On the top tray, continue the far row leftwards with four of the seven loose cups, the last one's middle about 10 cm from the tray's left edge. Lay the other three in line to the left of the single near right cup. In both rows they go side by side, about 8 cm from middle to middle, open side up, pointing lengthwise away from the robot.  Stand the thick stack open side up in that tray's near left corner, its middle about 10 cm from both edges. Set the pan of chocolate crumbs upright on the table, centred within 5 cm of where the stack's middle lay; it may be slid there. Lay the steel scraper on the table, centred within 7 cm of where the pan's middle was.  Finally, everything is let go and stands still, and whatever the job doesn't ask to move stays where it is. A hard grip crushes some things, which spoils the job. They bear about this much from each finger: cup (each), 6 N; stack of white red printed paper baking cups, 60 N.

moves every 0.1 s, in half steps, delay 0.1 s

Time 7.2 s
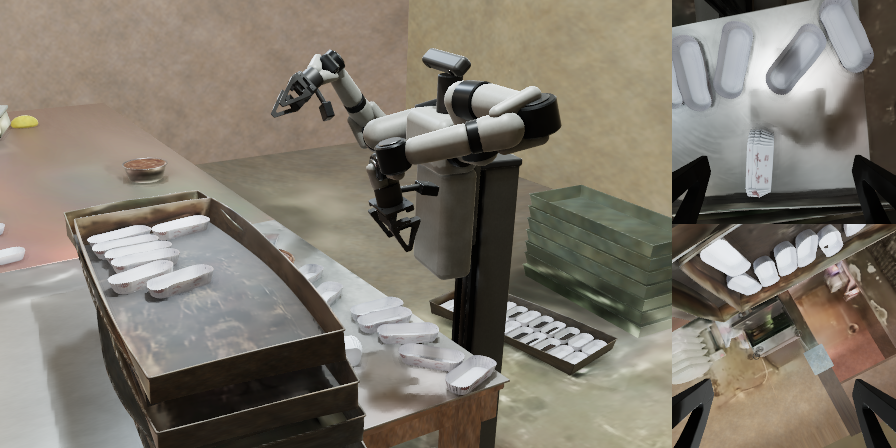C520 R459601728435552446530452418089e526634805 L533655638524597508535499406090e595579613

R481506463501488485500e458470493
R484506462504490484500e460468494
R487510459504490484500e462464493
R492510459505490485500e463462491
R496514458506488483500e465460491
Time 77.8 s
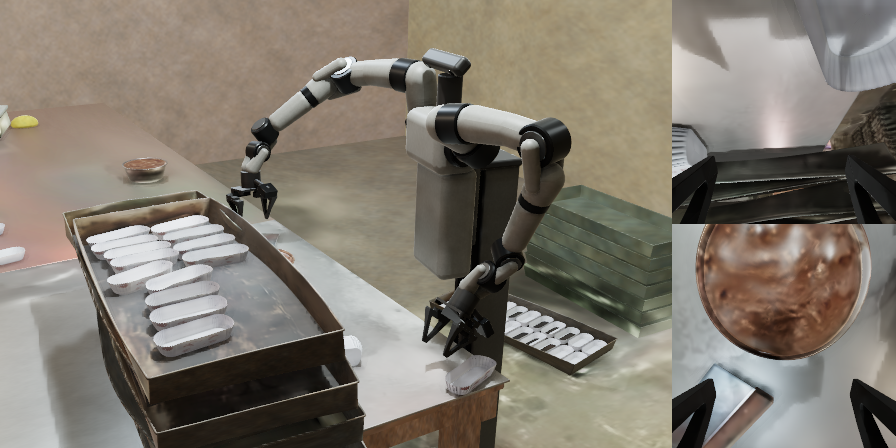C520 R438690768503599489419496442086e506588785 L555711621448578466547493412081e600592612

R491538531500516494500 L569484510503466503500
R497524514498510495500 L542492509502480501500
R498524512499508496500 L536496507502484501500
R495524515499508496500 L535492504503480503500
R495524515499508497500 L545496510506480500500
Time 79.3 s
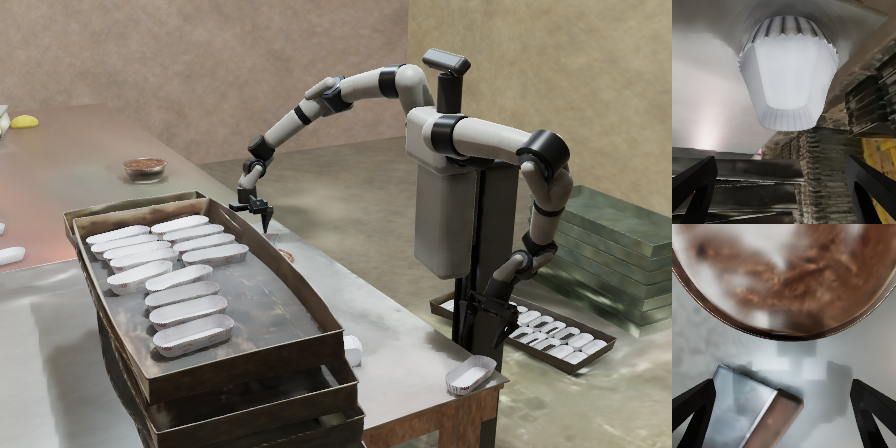C520 R435705779506599488410501456086e499600783 L577709625460579454576500435081e599599611

L504502501
hold
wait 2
L504524506500496500500
L507542509
L507538511
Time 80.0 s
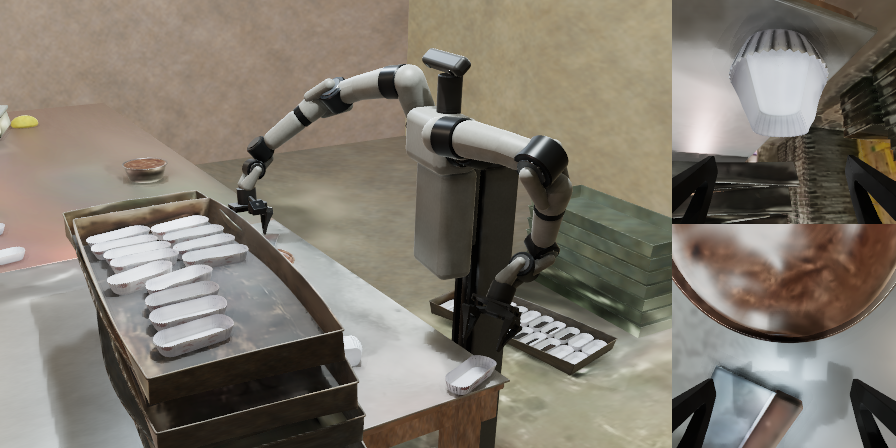C520 R434706779506599488410500456086e499601782 L579712625461579453577500436081e598602610

L500530506
L500528500
L500528500
L501522503
L500518500
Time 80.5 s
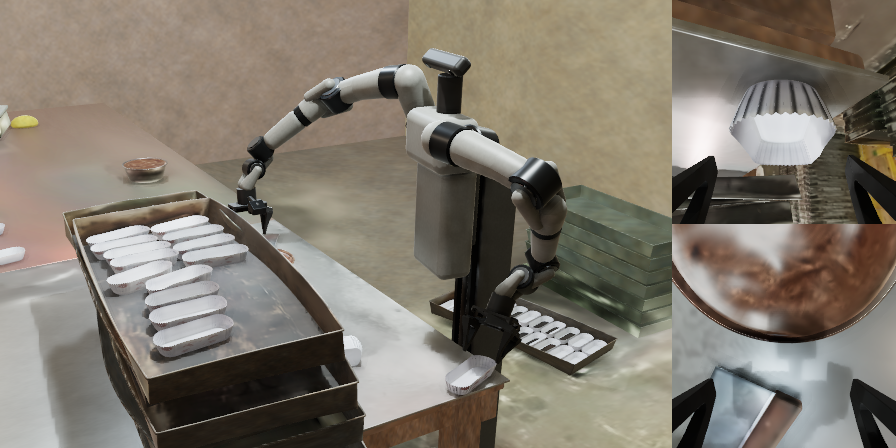C520 R434706779506599488410500456086e499601782 L580719626461579454577501436081e596612609

L501516498
L501512498
L501514498
L501514498
L499512497e508510501
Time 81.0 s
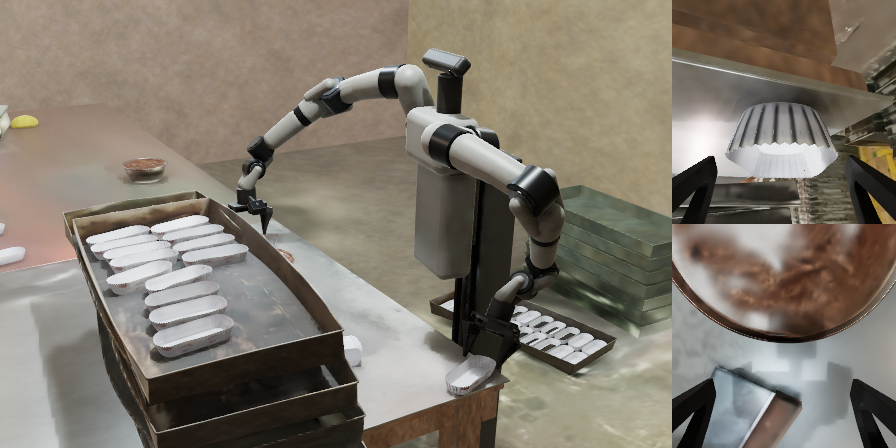C520 R434706779506599488410500456086e499601782 L580723626461579453577500436081e596616609

L500506500
L504498506
L508498507501500498482
L499498504500500500482
L499498504500500500490
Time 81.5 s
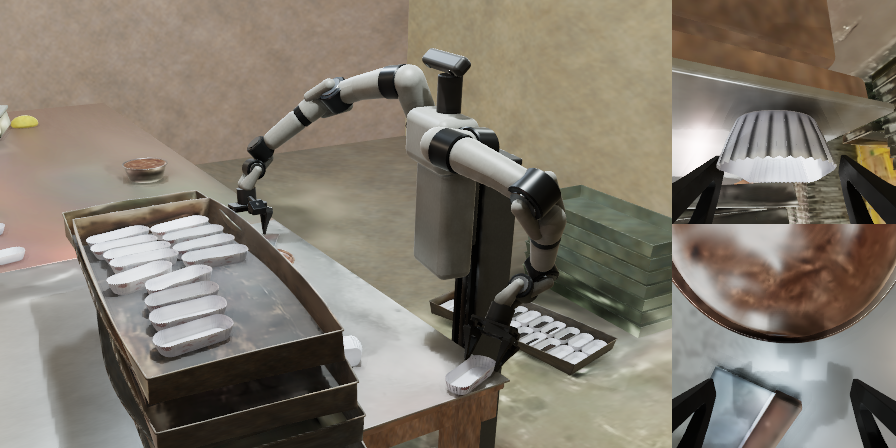C520 R434706779506599488410500456086e499601782 L580724625461579452577500437067e596617609

hold
hold
hold
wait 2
L500500500500500500496
hold
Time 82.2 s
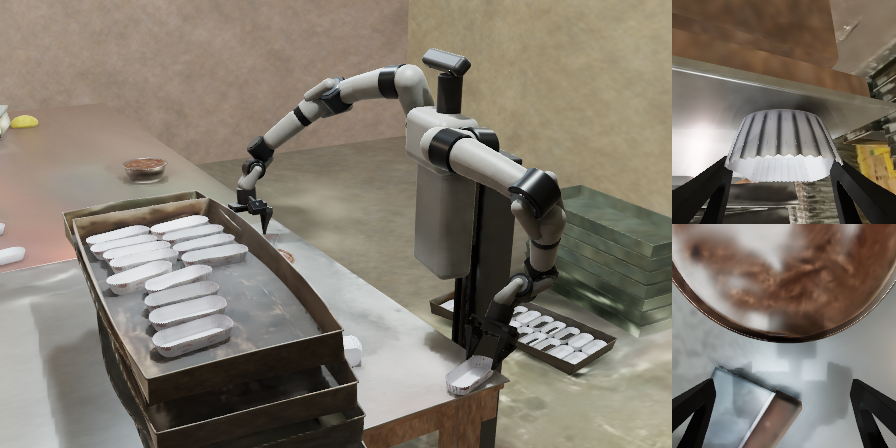C520 R434706779506599488410500456086e499601782 L580724626461579452577500437061e596617609

hold
hold
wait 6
L501480498
L498462499
L497436497
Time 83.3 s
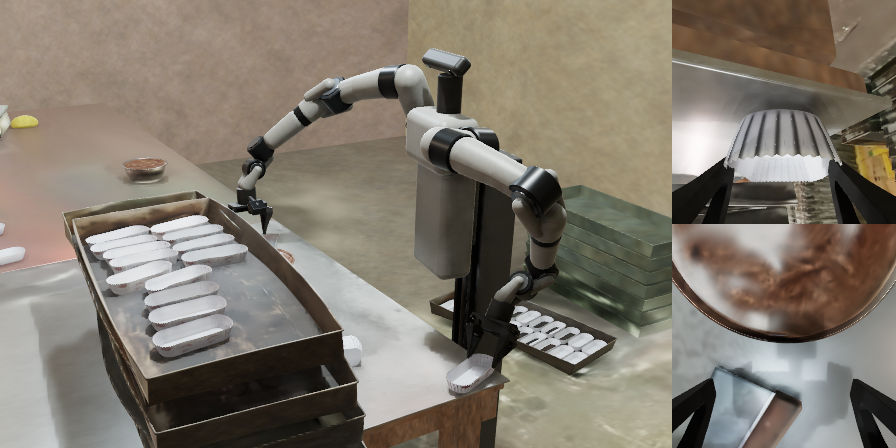C520 R434706779506599488410500456086e499601782 L580722627462579453578500437059e597615609

L489418490
L491444490
L493480489
L492500497
L492500497
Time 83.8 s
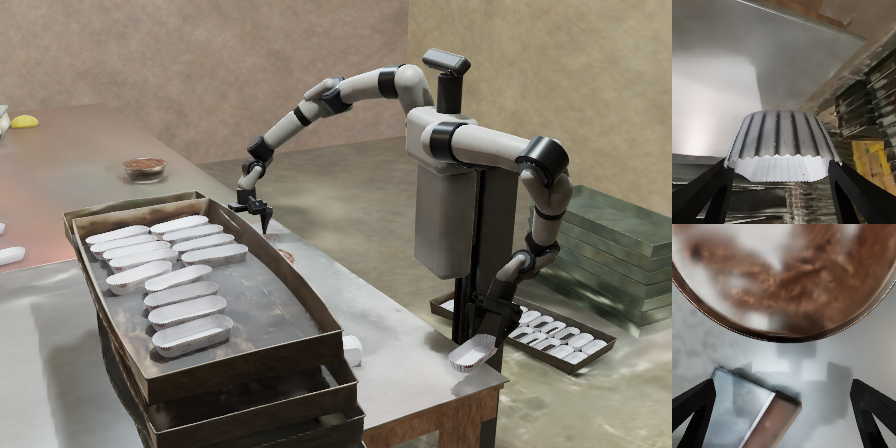C520 R434706779506599488410500456086e499601782 L581710626463580452578499438059e599602610

L492500497
L494500498
hold
hold
hold
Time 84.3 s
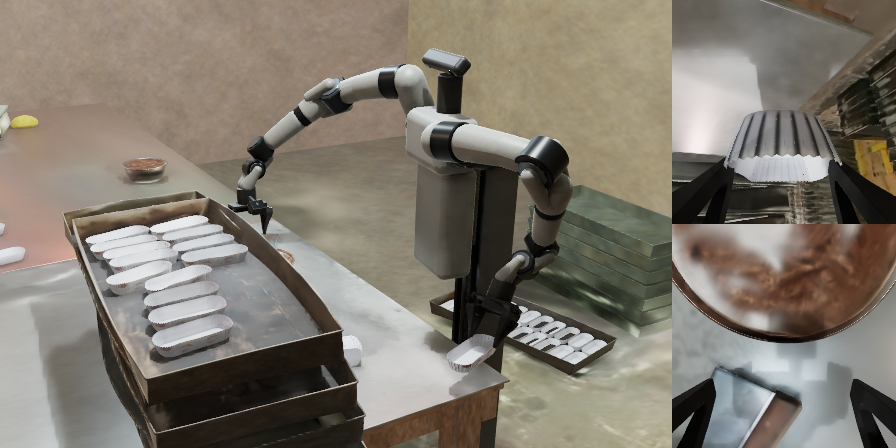C520 R434706779506599488410500456086e499601782 L580710626462579452578500437059e599600611

L488472487499502502500
L475442474496504505500
L462422452490502509500
L462424446488504509500
L459430443488506509500
L457436442488504510500
